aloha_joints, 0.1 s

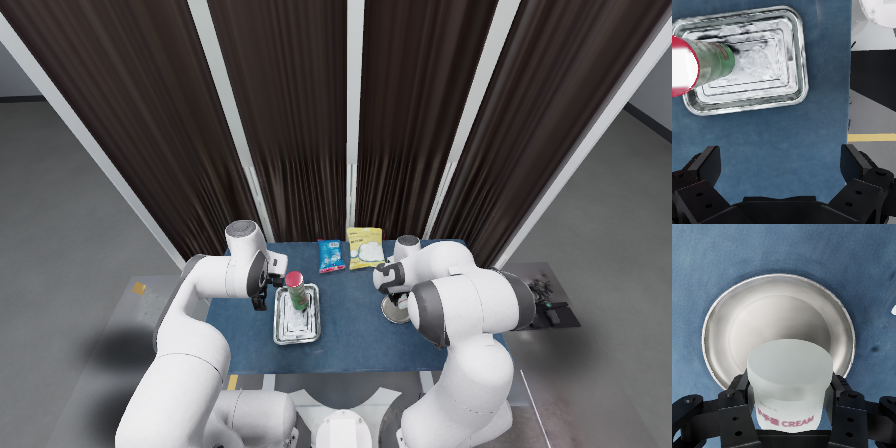R joints 16 11 -11 -142 -1 143 -60, 433 -227 71, -16 -6 -98, 34 -94 0, 44. L joints 1 -40 -1 -153 1 113 45, 333 254 313, 0 3 -100, -100 1 0, 85. Camera -105 2 1150, 66 3 -75, 1 -100 -3
[0.014, -0.703, -0.018, -2.673, 0.019, 1.968, 0.793, 1.00, 0.271, 0.196, -0.197, -2.480, -0.010, 2.504, -1.041, 0.52]

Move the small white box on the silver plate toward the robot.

[0.014, -0.703, -0.018, -2.673, 0.019, 1.968, 0.793, 1.00, 0.274, 0.204, -0.196, -2.476, -0.010, 2.507, -1.037, 0.05]
